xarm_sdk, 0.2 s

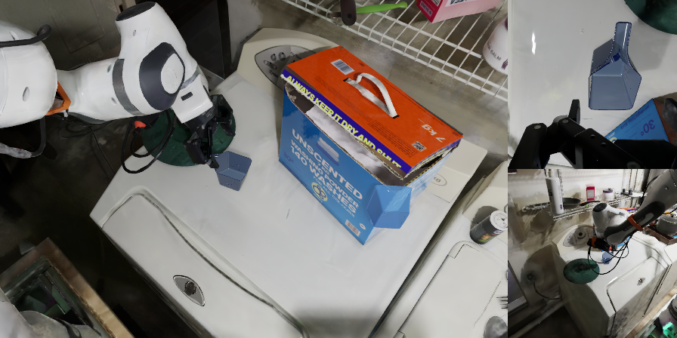R 501 42 109, 14 -35 -93, 93 37 0, 88. Camera 195 -335 801, 39 36 -85, 68 -73 0
arm.set_servo_cartesian([501.4, 41.9, 108.8, -179.7, 22.0, 112.0])
arm.set_gripper_position(850)

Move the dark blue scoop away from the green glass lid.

arm.set_servo_cartesian([512.7, 39.6, 83.3, -179.6, 21.9, 112.1])
arm.set_gripper_position(846)
